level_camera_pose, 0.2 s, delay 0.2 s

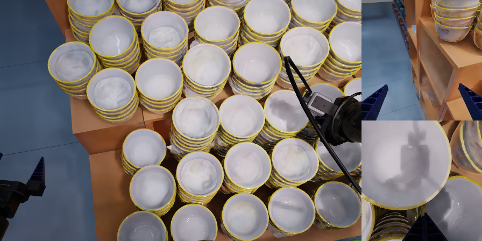R 354 804 346, -24 86 44, 48 -29 83, 3. L -389 787 233, 11 30 95, 99 -2 -10, 103. Camera 1023, 0 92 39, 100 0 0
R589701336476586544548471583003 L403697308511530595599498490103

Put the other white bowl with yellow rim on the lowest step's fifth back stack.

R589701336477587544549471582020
